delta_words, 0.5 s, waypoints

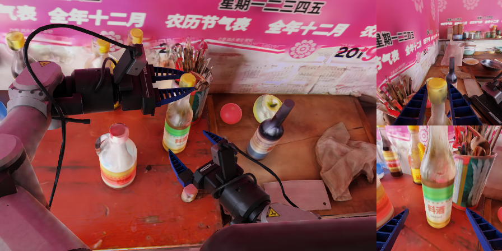R 120 742 423, -57 22 79, 81 0 59, 101. L 84 566 470, 98 0 21, 21 0 -98, 31. Camera 825, 13 83 54, 99 -16 0

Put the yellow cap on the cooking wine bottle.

R right 0 open 1 L down 9 tipaway 0 close 31
